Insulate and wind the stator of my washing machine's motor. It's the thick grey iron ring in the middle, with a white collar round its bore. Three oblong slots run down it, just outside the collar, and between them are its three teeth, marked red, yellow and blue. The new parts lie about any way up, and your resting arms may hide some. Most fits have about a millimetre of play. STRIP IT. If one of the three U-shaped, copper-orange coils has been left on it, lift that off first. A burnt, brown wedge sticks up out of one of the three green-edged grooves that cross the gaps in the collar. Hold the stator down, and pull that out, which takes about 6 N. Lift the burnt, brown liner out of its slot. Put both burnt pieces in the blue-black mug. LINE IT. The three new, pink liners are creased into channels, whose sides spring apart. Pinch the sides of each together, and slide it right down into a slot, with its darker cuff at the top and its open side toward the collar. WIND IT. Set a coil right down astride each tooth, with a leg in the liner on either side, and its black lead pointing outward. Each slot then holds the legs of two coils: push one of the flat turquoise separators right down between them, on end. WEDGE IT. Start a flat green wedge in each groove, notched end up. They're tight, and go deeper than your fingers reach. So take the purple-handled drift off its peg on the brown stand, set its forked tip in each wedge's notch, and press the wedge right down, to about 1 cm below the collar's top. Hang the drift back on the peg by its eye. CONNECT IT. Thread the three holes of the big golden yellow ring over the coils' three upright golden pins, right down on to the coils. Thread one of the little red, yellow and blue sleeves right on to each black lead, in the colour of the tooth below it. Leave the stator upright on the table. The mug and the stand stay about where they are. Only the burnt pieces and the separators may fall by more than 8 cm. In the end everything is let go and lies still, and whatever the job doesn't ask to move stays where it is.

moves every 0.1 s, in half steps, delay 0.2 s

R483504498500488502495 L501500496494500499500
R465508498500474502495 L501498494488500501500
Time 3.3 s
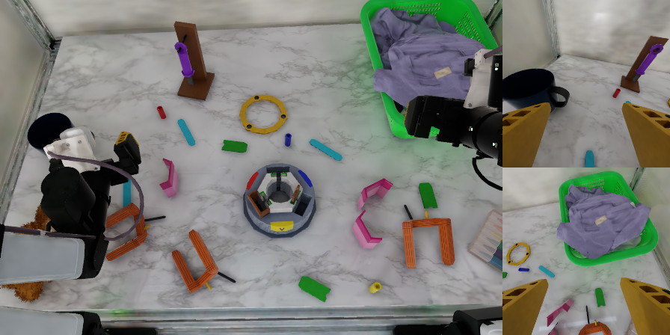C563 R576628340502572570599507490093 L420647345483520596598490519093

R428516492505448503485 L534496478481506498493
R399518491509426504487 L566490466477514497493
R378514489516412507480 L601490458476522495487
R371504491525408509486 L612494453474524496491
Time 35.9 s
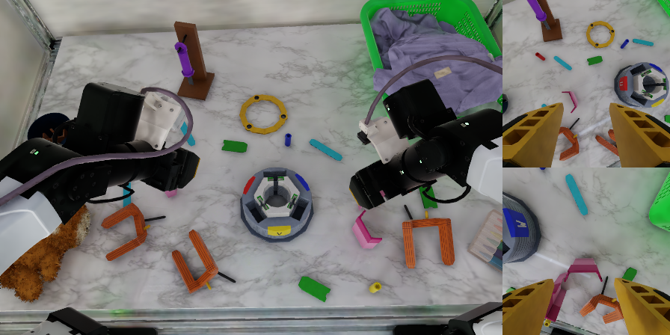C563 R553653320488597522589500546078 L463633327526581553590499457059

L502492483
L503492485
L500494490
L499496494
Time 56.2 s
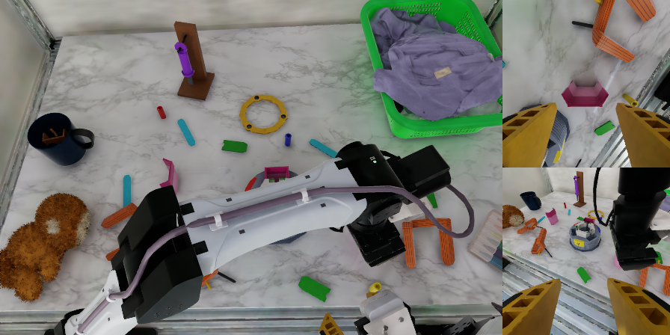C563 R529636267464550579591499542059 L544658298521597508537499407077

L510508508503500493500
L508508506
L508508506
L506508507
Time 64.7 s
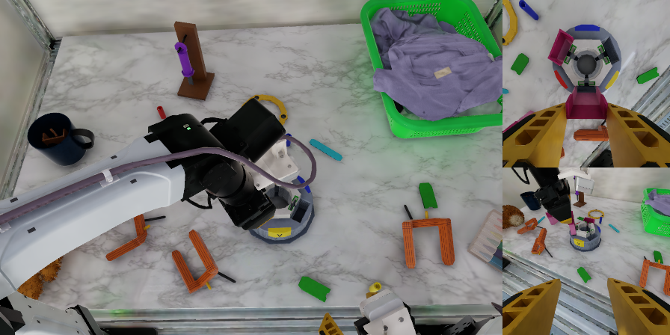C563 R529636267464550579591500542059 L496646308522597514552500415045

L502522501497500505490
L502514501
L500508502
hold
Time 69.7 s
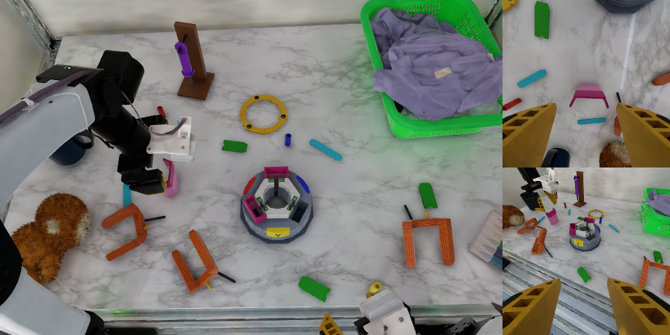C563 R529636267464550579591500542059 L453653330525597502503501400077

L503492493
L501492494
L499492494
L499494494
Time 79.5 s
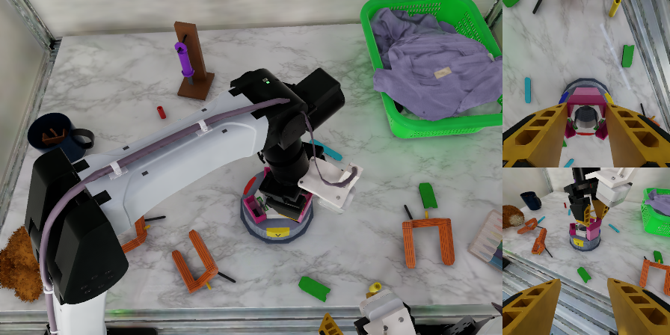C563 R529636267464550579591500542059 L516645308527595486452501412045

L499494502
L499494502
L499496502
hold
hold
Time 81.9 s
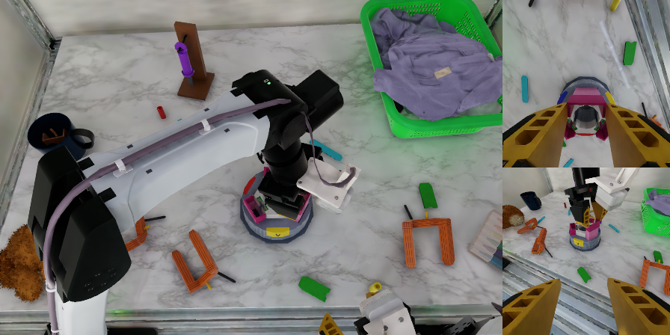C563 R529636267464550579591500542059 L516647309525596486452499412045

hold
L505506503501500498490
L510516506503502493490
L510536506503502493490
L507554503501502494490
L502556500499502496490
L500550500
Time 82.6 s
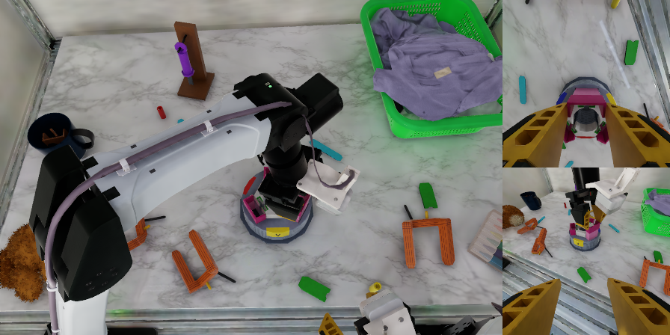C563 R529636267464550579591500542059 L516651309525596486452499412045

L502534500
L502522500
L502512501
L500510500
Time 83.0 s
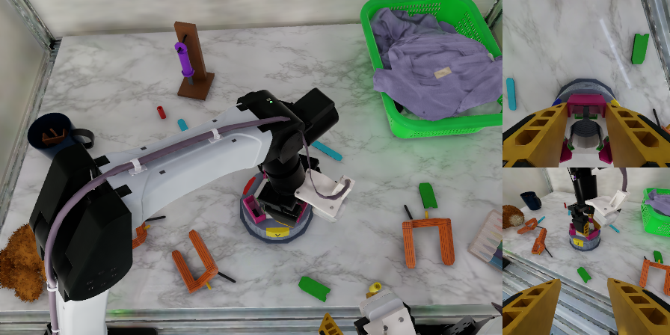C563 R529636267464550579591500542059 L516656309525596486452500413045

L500510500498500499515
L500510498498500499515
L500508498498500499513
L500506498
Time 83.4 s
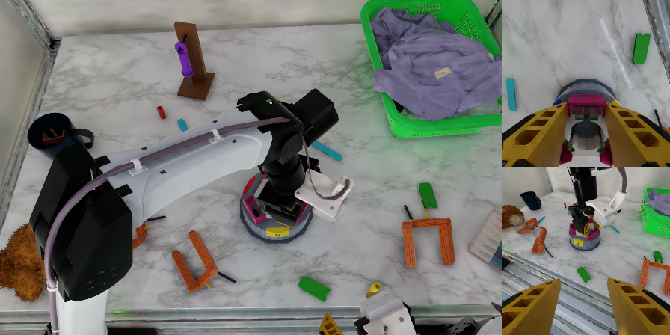C563 R529636267464550579591500542059 L516656309525596486452500412058

L503502497
L506498499
L503498497
L503498497
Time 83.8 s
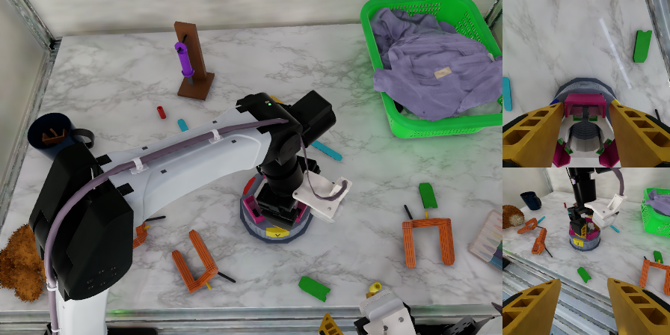C563 R529636267464550579591500542059 L515657309525596486452500412058

L503498497
L503500497
hold
hold
hold
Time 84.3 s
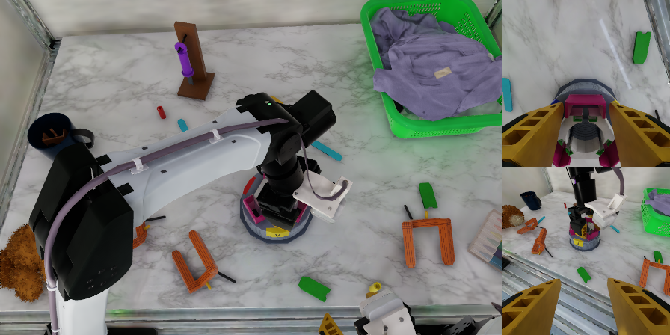C563 R529636267464550579591500542059 L515657309525596485452499412058

R512508509497504486500 L495486497499500502500
R523516519495508470500 L488474494
R541524534489516451494 L490448502
R554530547483524436494 L490422509501498498500
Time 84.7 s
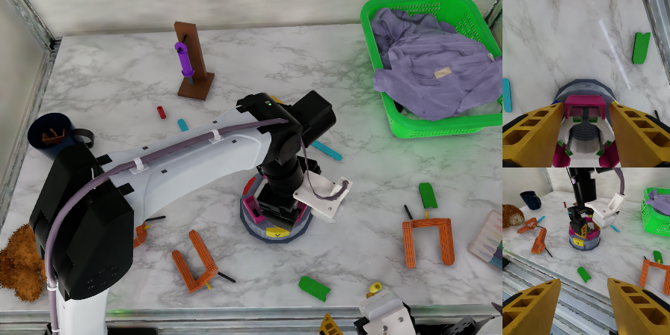C563 R529637268466552578591497541059 L515657308526595485452499413058

R557530550474530434493 L472416513501482479500
R558530548468534434500 L450426507495464462500
R558530546461536439494 L413436496491448451500
R557528542456538443500 L410428500494438440500
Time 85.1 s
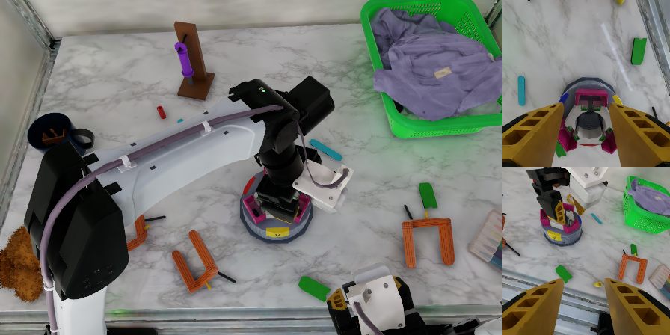C563 R537641277497565576594476523050 L511652310531594484457499410058

R557528540450540452495 L410430502498436437500
R554528539443540458500 L413438504500436438500
R554526537439540469494 L411450504501438444500
R549526536435542476495 L408458503504438448500
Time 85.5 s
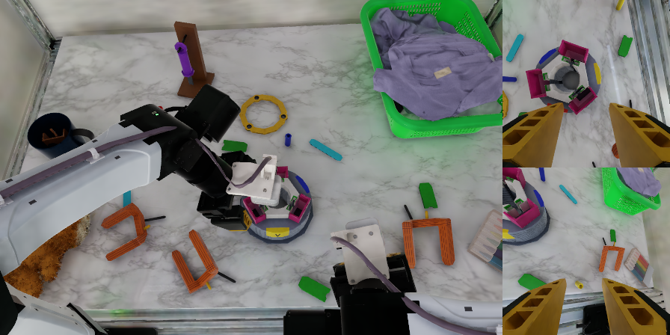C563 R545645286532576557591458504044 L490648307555583494490499400058

R547526532433540487494 L431462504507452459500
R543526533431538494500 L454466505509464469500
R543524533435536505494 L486466509509482477500
R539522536437534513500 L500472508509490486500
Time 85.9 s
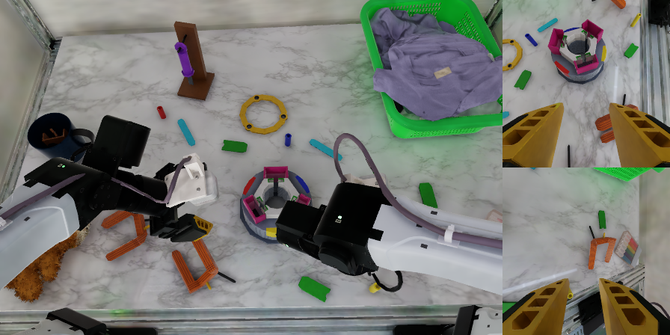C563 R553648295550584521587451491036 L475646306568572512520498402058

R541528534448530516495 L508474508508496490500
R538534530459526518500 L508476506508496492500
R530540507470514513500 L505476505506498492500
R519542495480506511500 L505478503506498492500
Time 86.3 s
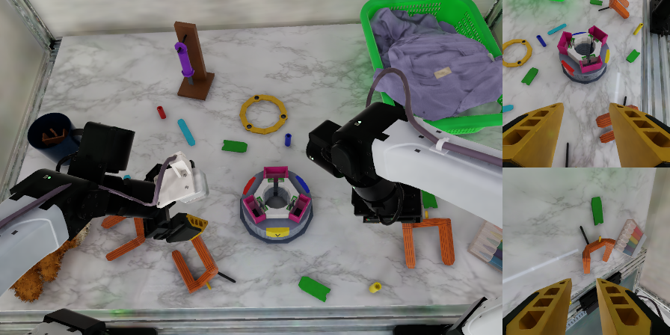C563 R561653304546588490586452483029 L474646306570570515523498403058

R504532491490500509500 L505480503507498494500
R499526488491498504500 L503486503505498497500
R497518488491498504500 L500494502
R498514490493500504500
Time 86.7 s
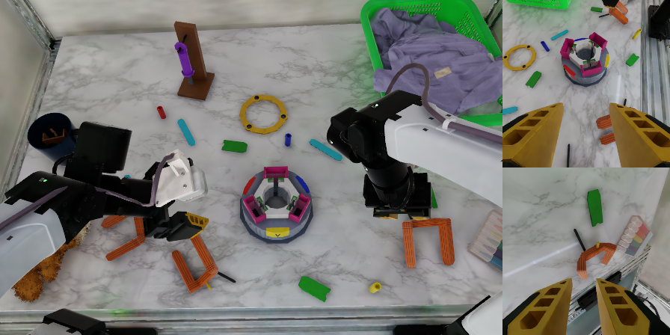C563 R564656304544588484587454482029 L475643307572567517523499403058

R500514490493500504500
R497514488493500504500
R498512490492500502500
R498508492494500501500
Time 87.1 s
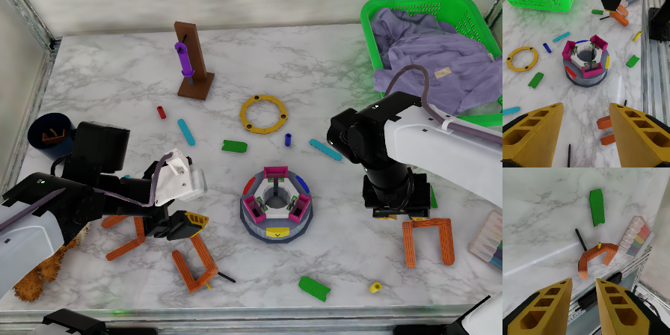C563 R563657304543589483588455484029 L475643307572567518524500403058

R499504496
hold
hold
hold
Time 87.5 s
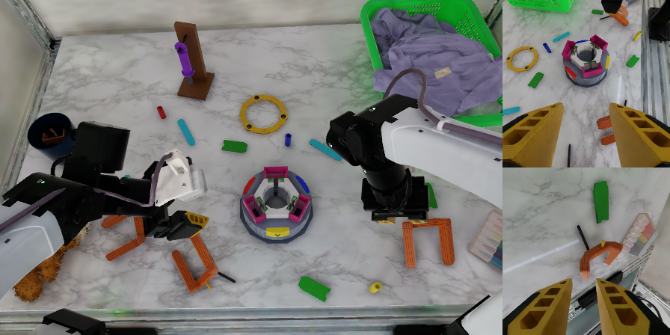C563 R563658303542589481588455485029 L475643307572567518524500403058

R504508501
R505516503502498501500
R509524502
R511526504
R513522503
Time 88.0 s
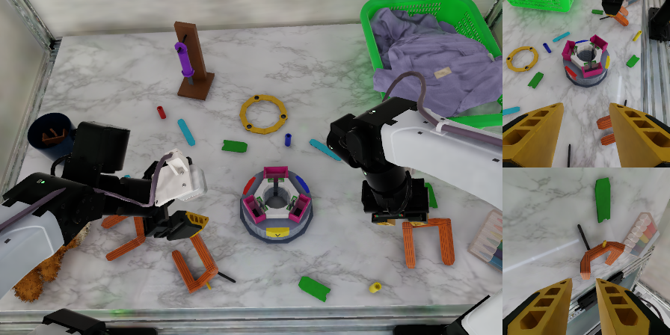C563 R564659302542589481588455486029 L475643307572567518524500403058

R513516503502500500500
R509508504
R504502507
R504500507
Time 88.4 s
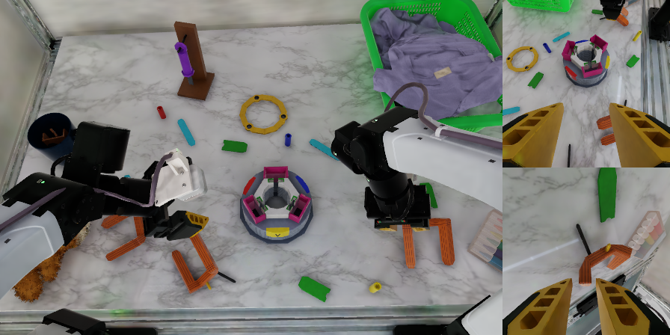C563 R565663301542589480588455486029 L475643307572567518524500403058

R503498505
R505498505
R505498503
R505498503
R503498503
R503498503
R503498503
R503498503
hold
R502498501502500500471
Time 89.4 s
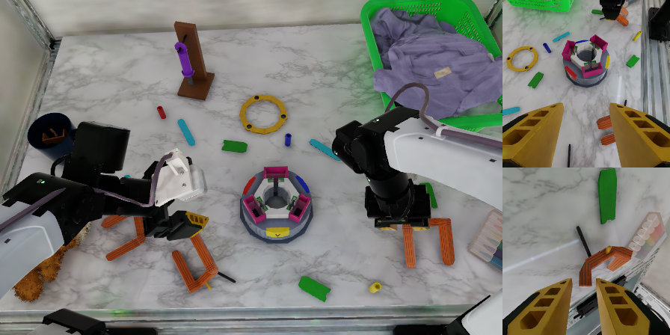C563 R566663302542589481588455486029 L475643307572567518524500403058

R500500502502500500471
R500500500502500500486
R500500500500500500486
R500500500500500500486
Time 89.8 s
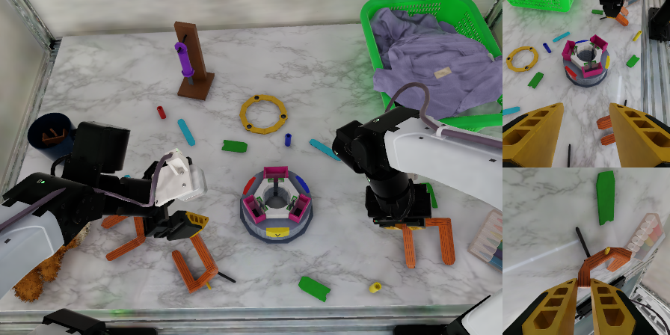C563 R566663302542589481588455486015 L475643307572567518524500403058

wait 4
R501484498
R503468493498500499490
R485446499505488503490
R468426505512476507490
R432414518528458516490
R407414522536442522490
R393420519539440526490
R390424523542442529490
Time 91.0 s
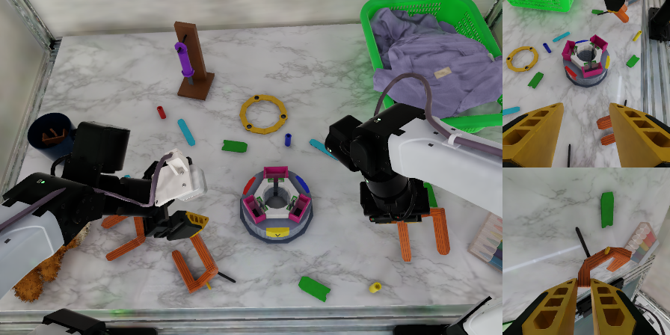C563 R558655304538592498592462497015 L475643307572567518524500403058

R383424534545446535490
R375420537548450540490
R370414541549454544490
R365410540550456546490
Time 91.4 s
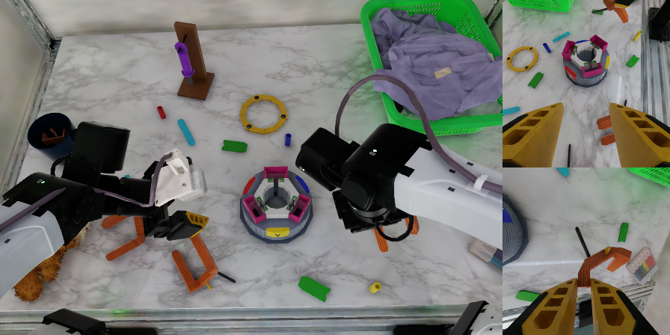C563 R545648304526594520594471516015 L475643307572567518524500403058

R362404540550460548490
R357400539551462552490
R347394542554464557490
R340390544558466563490
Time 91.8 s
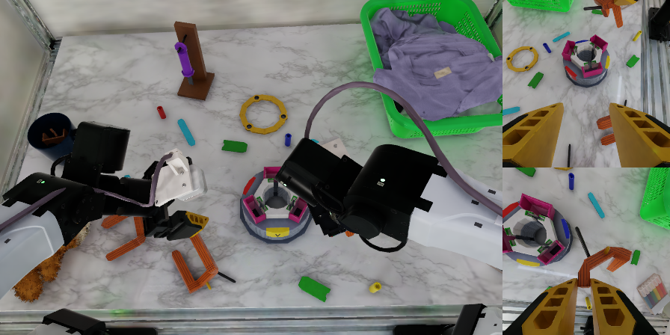C563 R529641307504591540592481533015 L475643307572567518524500403058

R334400539559468566490
R333416533557470569490
R368450523546476557490
R395468516535484545490
